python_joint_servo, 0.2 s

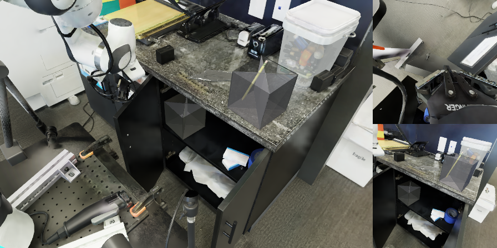R joints 17 46 12 -110 -3 155 71, 521 315 326, -7 13 -99, 68 73 5, 0. Camera 143 -474 1055, 47 52 -71, 74 -67 0
arm.servo_j([0.294, 0.800, 0.204, -1.916, -0.045, 2.711, 1.234])
arm.gripper.move(0.000)

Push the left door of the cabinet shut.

arm.servo_j([0.267, 0.792, 0.185, -1.952, -0.086, 2.772, 1.125])
